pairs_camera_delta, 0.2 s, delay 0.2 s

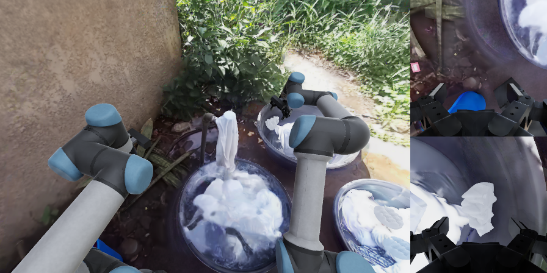R 461 -142 1234, -6 57 82, -55 -70 45, 85. L -251 143 697, 3 69 72, 79 43 -44, 85. Camera 1026, -3 -66 -75

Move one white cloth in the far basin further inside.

R: position x=+5 y=+2 z=+4 rotation rx=+0.5 ry=-1.1 rz=-1.2 grip=+1 | L: position x=+0 y=+0 z=+0
